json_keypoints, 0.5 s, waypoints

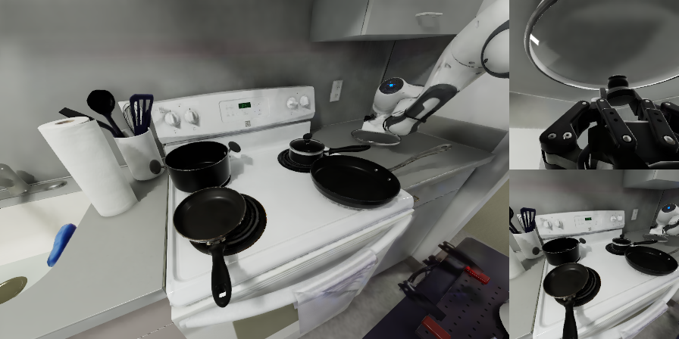R 669 -427 67, 31 -66 -68, 90 43 -2, 36. Camera 185 567 407, 75 -38 -55, -48 -88 -4
{"arm": {"points": [632.4, -347.0, 148.5, 643.8, -438.9, 67.2, 694.5, -414.6, 66.3]}}

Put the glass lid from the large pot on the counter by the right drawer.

{"arm": {"points": [645.8, -358.2, 157.0, 675.4, -444.9, 78.8, 693.6, -436.5, 78.9]}}
